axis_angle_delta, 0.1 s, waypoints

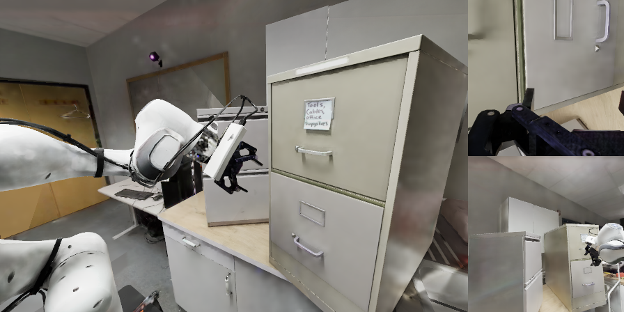R 377 -257 456, 65 -44 -62, -56 28 -78, 87. Camera -87 -498 652, 81 54 -23, 55 -84 -5

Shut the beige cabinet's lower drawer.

position: 0.1 0.0 0.4; rotation: 0.18 -0.72 0.68 0.4; gripper: 8.7
